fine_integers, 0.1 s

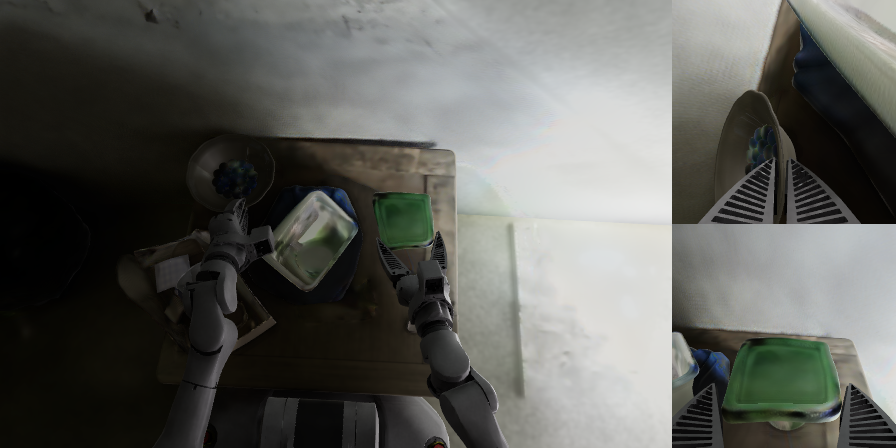R 564 -170 83, 91 17 -39, 17 -98 -3, 119. L 644 203 55, 83 1 -56, -54 -26 -80, 9. Camera 39 -41 1318, 41 2 -91, 5 -100 0
56353,-17003,8326,-25116,-1946,-16677,11900,64386,20266,5482,-18763,14331,-9822,880

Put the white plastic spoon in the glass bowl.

55474,-17039,8425,-25116,-1946,-16677,12000,64397,20252,5492,-18770,14339,-9819,0
